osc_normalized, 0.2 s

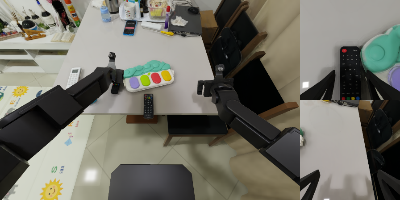R 613 -271 104, 84 -10 -53, -1 -99 16, 99. L 694 199 42, 60 -6 -80, -10 -100 1, 54. Base. Camera 219 25 611, 50 -1 -87, 0 -100 1

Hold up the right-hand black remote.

[0.000, 0.000, 0.000, 0.000, 0.000, 0.000, -0.98, -0.001, 0.006, -0.006, 0.000, 0.000, 0.000, -0.08, 0.000, 0.000, 0.000]
